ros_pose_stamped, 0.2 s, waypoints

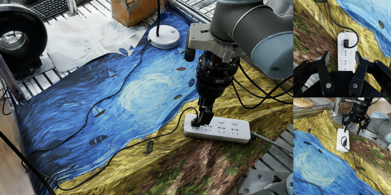R 322 0 121, 0 -1 -100, 66 -75 0, 65. Camera 127 395 726, 45 -41 -80, -65 -76 2
pose: {position: {x: 0.3224, y: 0.0001, z: 0.1210}, orientation: {x: 0.935, y: 0.356, z: -0.003, w: 0.002}}
gripper: {position: 0.0646}

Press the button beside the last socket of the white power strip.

pose: {position: {x: 0.3209, y: -0.0089, z: 0.0605}, orientation: {x: 0.934, y: 0.358, z: -0.006, w: 0.005}}
gripper: {position: 0.0653}
